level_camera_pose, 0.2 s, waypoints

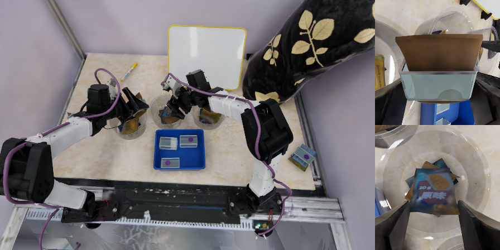R -57 762 507, -75 60 27, 32 -2 95, 63. L -197 740 483, 49 55 67, 70 -71 8, 74. Camera 864, 0 87 49, 100 0 0
R486691377425560527532498595063 L451685371549555567570429508074

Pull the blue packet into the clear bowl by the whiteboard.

R484693378422557526531499595061 L451685372548551572576436494034
